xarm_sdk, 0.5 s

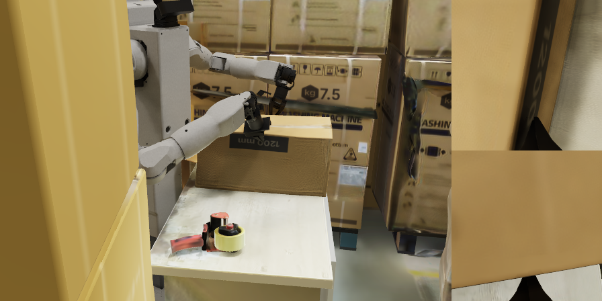R 446 149 239, 1 56 -83, 92 32 23, 0. L 327 446 236, -9 -46 -88, -55 76 -34, 0. Camera 1347 -1464 865, -52 78 -34, 83 56 0
right.set_servo_cartesian([446.2, 149.4, 238.8, 164.6, -30.6, 116.9])
right.set_gripper_position(0)
left.set_servo_cartesian([326.9, 445.8, 236.2, -159.0, -18.7, -151.3])
left.set_gripper_position(0)

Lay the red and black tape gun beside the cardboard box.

right.set_servo_cartesian([452.6, 93.0, 223.0, 167.2, -25.7, 118.9])
left.set_servo_cartesian([332.9, 480.2, 251.2, -159.6, -18.7, -150.9])
